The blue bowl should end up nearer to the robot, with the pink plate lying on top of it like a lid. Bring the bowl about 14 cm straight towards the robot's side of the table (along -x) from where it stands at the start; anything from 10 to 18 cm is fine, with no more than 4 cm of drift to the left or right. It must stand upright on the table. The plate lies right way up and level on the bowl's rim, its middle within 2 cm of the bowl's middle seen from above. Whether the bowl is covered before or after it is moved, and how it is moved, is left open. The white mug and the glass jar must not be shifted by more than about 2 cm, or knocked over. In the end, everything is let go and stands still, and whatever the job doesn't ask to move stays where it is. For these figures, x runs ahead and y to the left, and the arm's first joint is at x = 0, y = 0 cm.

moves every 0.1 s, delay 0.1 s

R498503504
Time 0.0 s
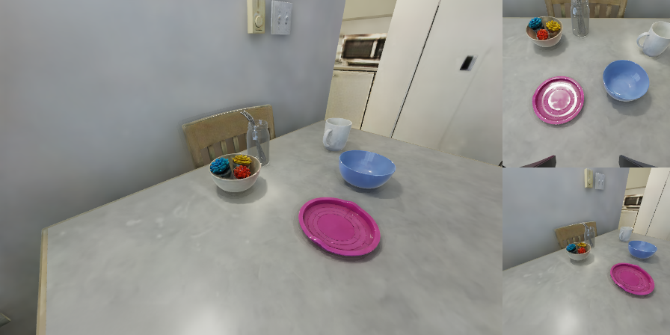C531 R592528317454568558577499563072

R495506509500501499500
R488515521499502497500
R482525533497504495500
R476537548495507492500
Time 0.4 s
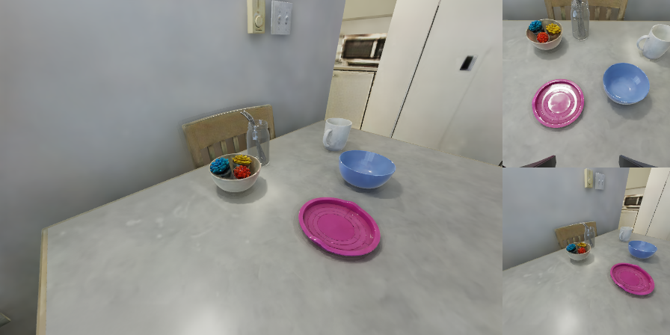C531 R587531323455569557578498563072

R474543556494510490500
R473544562494512489500
R474543564495514488500
R477544563495515488500
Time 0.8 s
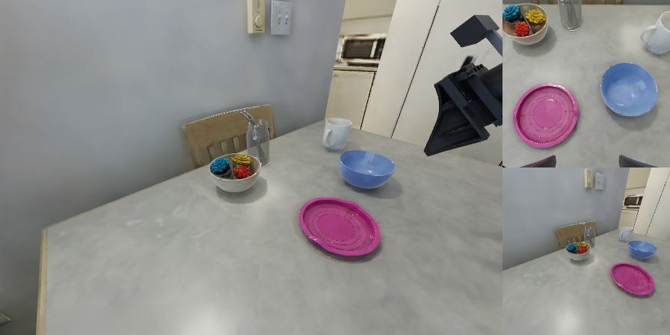C531 R577542339466576556581494558072

R480547559494515487500
R488549548493513487500
R495550538491512486500
R505544522491509488500
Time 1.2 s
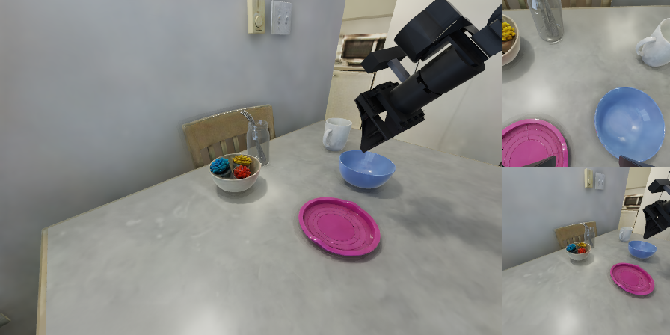C531 R565553361477578559587489549072

R509536512492507489500
R515528501492505491500
R514523498493504492500
R514522495493504493500
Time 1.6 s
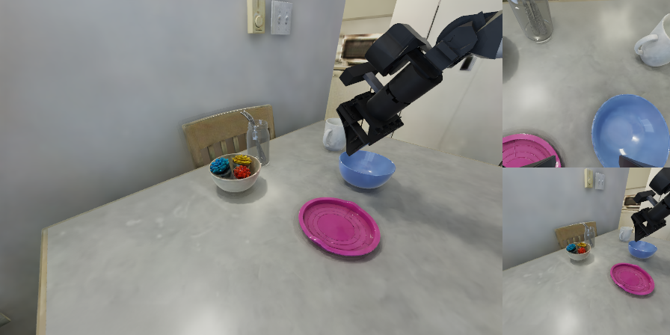C531 R564555364481579558587487547072

R513524495493504493500
R513525495493504493500
R513525495494503493500
R511523495494503494500
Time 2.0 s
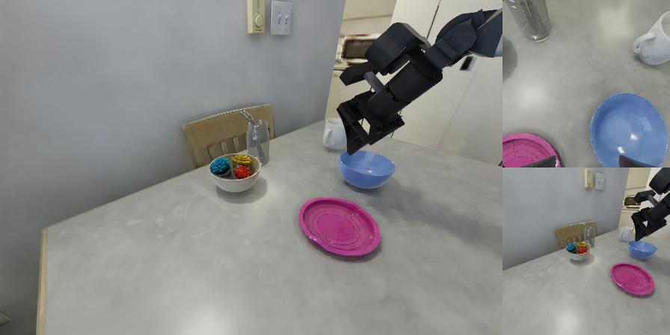C531 R566558363484581556588485546072

R509515496496502496500
R505509497498501498500
R502503498
R500502499
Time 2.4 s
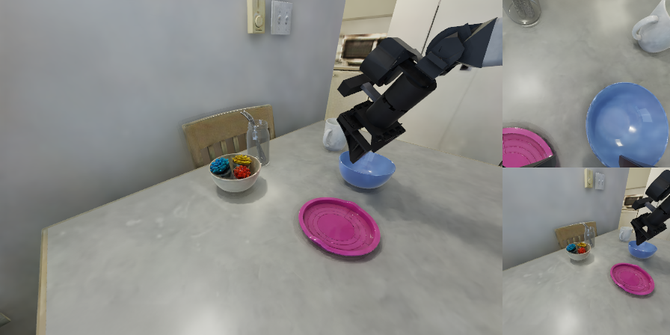C531 R568561363488583554588484545072

hold
R499499500
R498499500
R498497501
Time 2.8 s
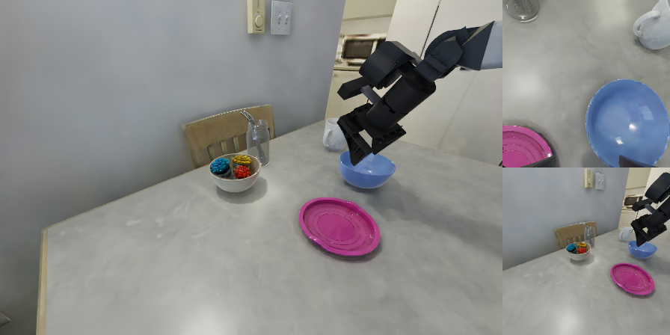C531 R569563362489584553588484545072

R497493503
R497493503
R496493503
R497493503
R497494502
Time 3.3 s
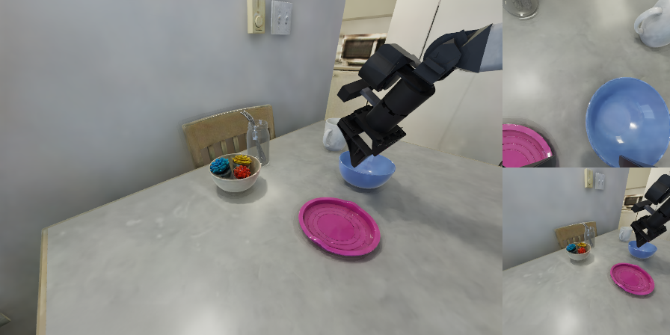C531 R568563362488584553588484545072

R498494502
R498494501
R499495500
R499495500
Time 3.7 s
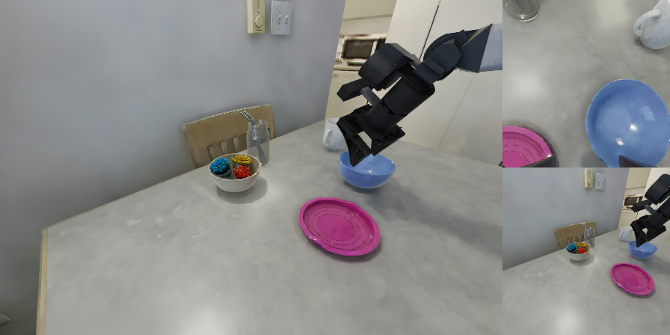C531 R568562362488584553588484545072

R498501504500500501473
R498506508500500500473
R496519516500500500484
R495532524500500500506
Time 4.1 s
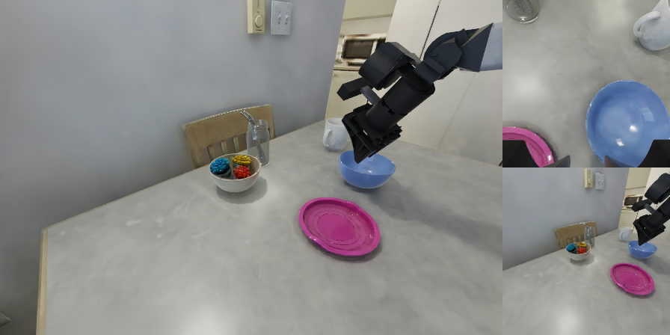C531 R567561364487582555588484544043

R496545526
R498552522496500497500
R499546516496499497500
R497535512497498498500
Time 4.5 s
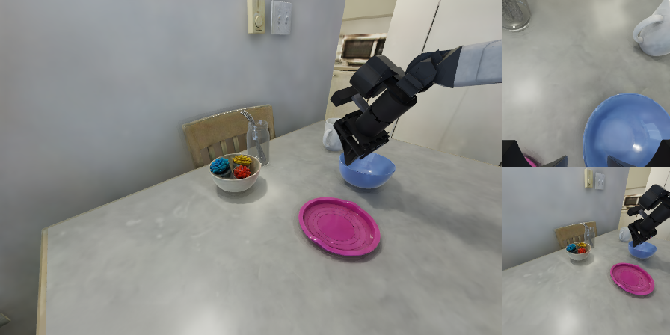C531 R567571371489583555589484542045

R496524510498497499500
R495520510
R497520507
R500522503497498499500
